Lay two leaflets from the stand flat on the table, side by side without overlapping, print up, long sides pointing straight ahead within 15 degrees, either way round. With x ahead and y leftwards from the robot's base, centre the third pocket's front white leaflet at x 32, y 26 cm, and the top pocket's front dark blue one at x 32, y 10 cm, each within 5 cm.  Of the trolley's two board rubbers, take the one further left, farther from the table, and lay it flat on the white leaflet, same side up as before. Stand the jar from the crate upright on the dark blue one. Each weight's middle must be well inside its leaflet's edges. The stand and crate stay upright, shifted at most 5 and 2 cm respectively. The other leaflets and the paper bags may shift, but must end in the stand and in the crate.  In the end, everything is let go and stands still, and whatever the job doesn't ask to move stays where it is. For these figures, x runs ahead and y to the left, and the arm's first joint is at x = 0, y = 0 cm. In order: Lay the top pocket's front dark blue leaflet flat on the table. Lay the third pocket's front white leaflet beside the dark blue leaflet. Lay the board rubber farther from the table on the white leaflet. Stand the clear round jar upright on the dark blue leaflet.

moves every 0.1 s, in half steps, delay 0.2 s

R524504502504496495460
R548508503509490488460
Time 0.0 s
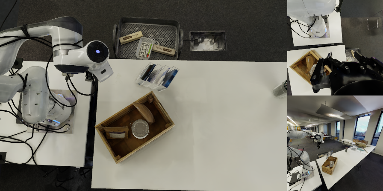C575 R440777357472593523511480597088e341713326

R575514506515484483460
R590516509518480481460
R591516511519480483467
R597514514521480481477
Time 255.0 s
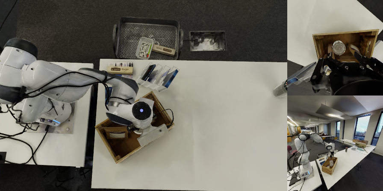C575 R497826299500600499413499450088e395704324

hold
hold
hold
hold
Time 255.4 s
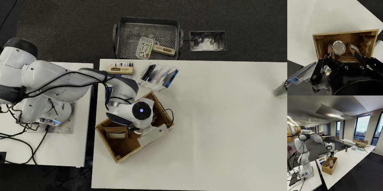C575 R497826299500600499413499450088e395704324

hold
hold
hold
hold
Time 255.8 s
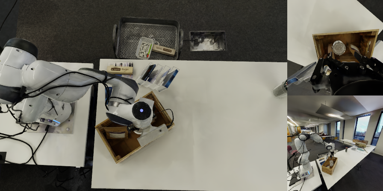C575 R497826299500600499413499450088e395704324

hold
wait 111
R500500493506506501500
R502502486510512503500
R502504476516524505500
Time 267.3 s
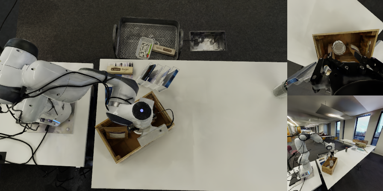C575 R497826299500600499413499450088e396704324

R506506472525534506500
R508508468529540508500
R512510463532542508500
R514524472530538507500
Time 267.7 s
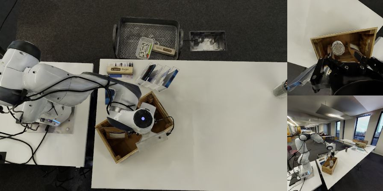C575 R496827295497600505408499460088e398705322

R514536482528534506500
R512556499521524504500
R510568513514516502500
R509574521510510500500
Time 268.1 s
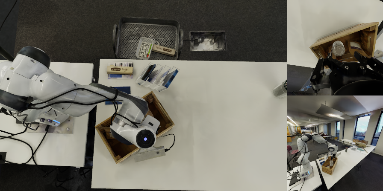C575 R497830289495598518403499477088e404706318

R510576523505508496500
R510578525504506495500
R508576527502504493500
R505556524502504493500
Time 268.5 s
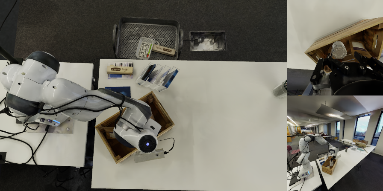C575 R496841291492597522402497481088e411709315

R506548521504504492500
R505540516504504492500
R504532515504502492500
R504530515502502493500
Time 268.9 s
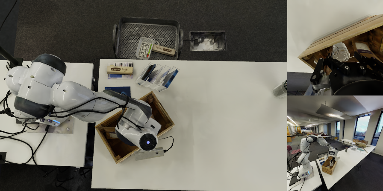C575 R497850293492597522402496482088e416712314

R504528515501500492500
R504526515503500490500
R503518513503502490500
R501518512504500492500
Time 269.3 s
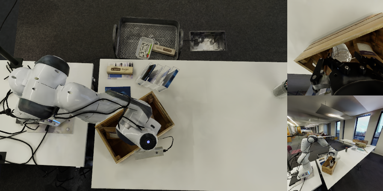C575 R497854294492597522402496482088e418713313

R502518509502500493500
R503520510501500492500
R503520510503500490500
R503516510503500490500
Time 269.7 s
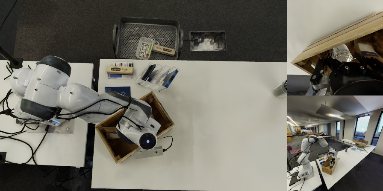C575 R496856295492597522402496483088e420714313

R502510509504500492500
R503506508502500493500
R503502508502500493500
R503502508501500492500
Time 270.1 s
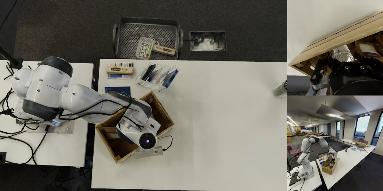C575 R496858295492597523402496483088e421714313

R503502508501500492500
R502502506502500493500
R498500504
R497498500
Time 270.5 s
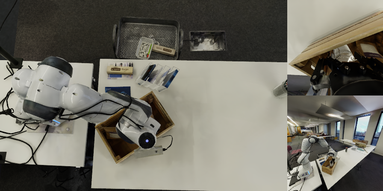C575 R497859296494597523402498483088e421714313

R496496498
R496494498
R499494498
R499494498
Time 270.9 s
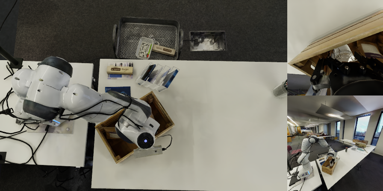C575 R497859296495597523402500483088e421714313

R498494501
R498494501
R498496501
hold
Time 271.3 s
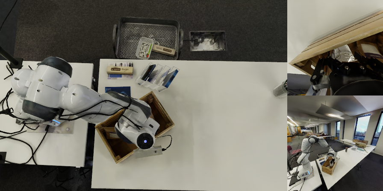C575 R497859296496597524401500483088e420714312

hold
hold
hold
hold
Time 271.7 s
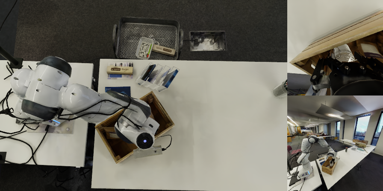C575 R497858296496597523401500483088e420714313

hold
hold
hold
hold
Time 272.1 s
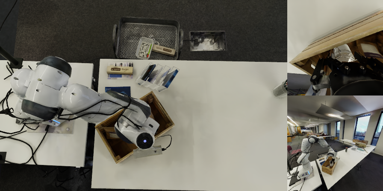C575 R497858296496597523401500483088e420714313

hold
hold
hold
hold
